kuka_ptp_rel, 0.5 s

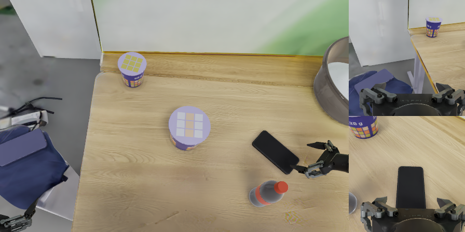R joints -149 6 92 88 50 -10 -44, 396 -499 89, 42 37 -83, 67 -74 1, 100. L joints 110 -80 -73 -137 -14 34 44, 299 323 144, 79 -22 -58, -28 -96 -1, 103. Camera 154 7 907, 43 -12 -90, -6 -99 10

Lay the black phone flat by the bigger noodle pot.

R: PTP_REL {A1 -1.24, A2 -3.17, A3 -2.17, A4 -1.37, A5 2.31, A6 1.87, A7 3.08}
